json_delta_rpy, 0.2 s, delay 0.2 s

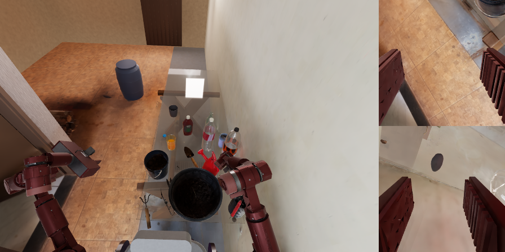R 555 -373 95, 22 -27 -94, 87 48 7, 32. L 382 367 473, 56 -2 -83, -53 -78 -33, 51. Camera -41 -58 1160, 68 -1 -73, 2 -100 3

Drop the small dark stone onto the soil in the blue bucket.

{"right": {"position": {"x": -1.2, "y": -0.3, "z": -1.3}, "grip": 0.34}}
